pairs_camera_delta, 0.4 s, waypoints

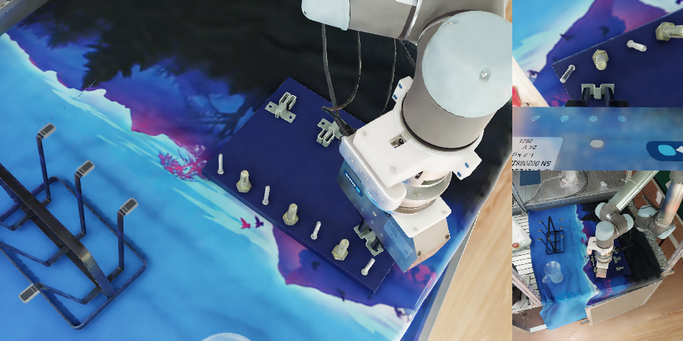R 160 89 752, -6 49 87, -51 -76 39, 21. Camera 725, 5 -49 -87

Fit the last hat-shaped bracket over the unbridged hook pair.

position x=+0 y=+1 z=+2 rotation rx=+0.2 ry=+0.2 rz=-0.1 grip=-17
